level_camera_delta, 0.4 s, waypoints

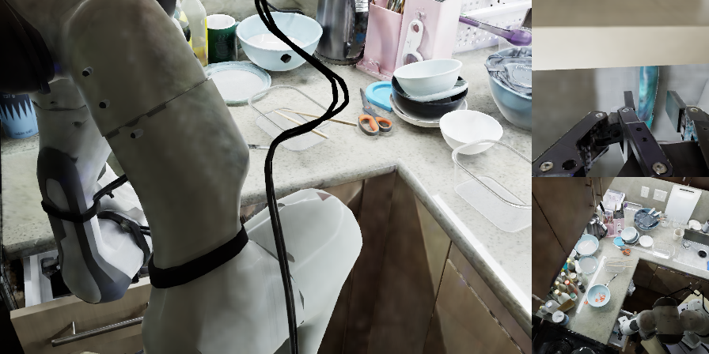R -338 866 759, -21 95 22, -93 -13 -36, 36. Camera 784, 0 63 78, 100 0 0

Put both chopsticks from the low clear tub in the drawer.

R540407489502502487499
